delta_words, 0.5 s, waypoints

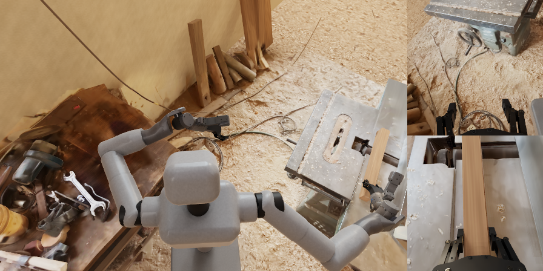R 806 1142 372, 39 64 66, 86 1 -52, 38. L 85 956 584, 74 63 23, 4 30 -95, 72. Camera 1183, -2 87 50, 100 2 0

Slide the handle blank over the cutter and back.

R right 42 up 1 away 67 cw 1 close 38 L right 0 open 1
